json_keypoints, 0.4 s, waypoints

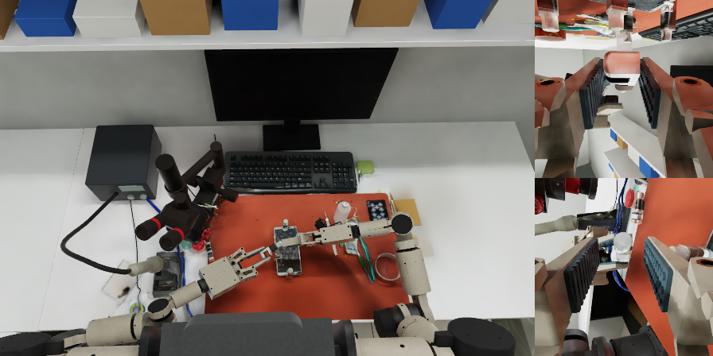R 335 -107 136, -3 94 -35, 19 -34 -92, 32. L 308 -29 111, 48 -84 -25, 87 50 0, 24. Camera 7 -23 1190, 45 -2 -89, -3 -100 1
{"right": {"points": [338.9, -219.0, 178.5, 330.0, -97.9, 160.3, 340.0, -115.6, 112.2]}, "left": {"points": [249.9, 71.6, 140.5, 326.8, -18.4, 111.0, 288.3, -40.3, 110.9]}}

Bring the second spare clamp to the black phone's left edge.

{"right": {"points": [334.7, -177.7, 160.5, 326.9, -56.5, 142.3, 337.2, -74.4, 94.1]}, "left": {"points": [250.1, 71.7, 140.8, 322.1, -21.1, 111.1, 293.1, -37.6, 111.0]}}
